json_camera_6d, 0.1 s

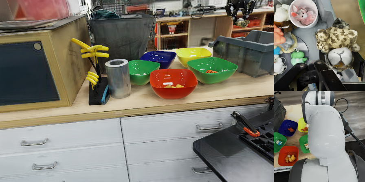R 524 -352 867, 13 96 25, -99 11 8, 42. Camera 397, -8 -87 -48
{"arm": {"position": [0.524, -0.352, 0.867], "rotation": [-0.053, 0.257, -0.965, -0.991, 0.109, 0.083], "gripper": 0.042}}

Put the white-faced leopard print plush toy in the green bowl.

{"arm": {"position": [0.490, -0.340, 0.858], "rotation": [0.034, 0.253, -0.967, -0.991, 0.135, 0.000], "gripper": 0.003}}
